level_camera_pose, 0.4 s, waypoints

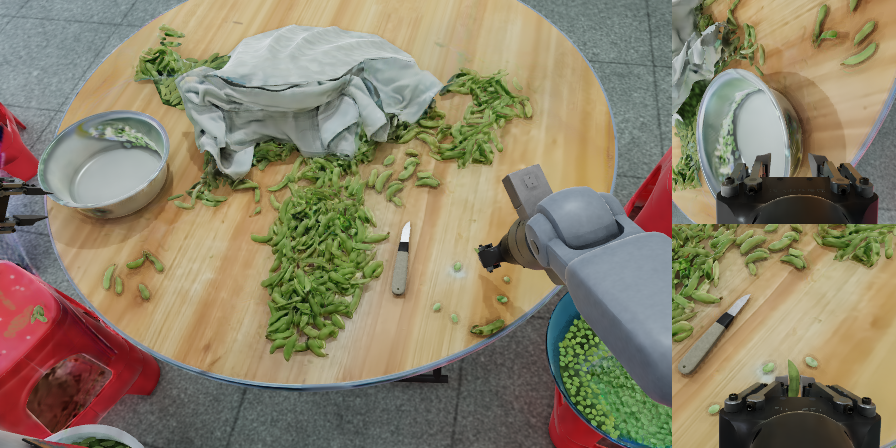R 169 802 488, -17 89 43, 94 0 35, 13. L -574 742 599, 32 76 57, -36 65 -67, 42. Camera 851, -7 81 58, 100 9 0
R542700372483589543594500535013 L357686400532576557464565433042

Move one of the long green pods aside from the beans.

R539700394503589546600501492009
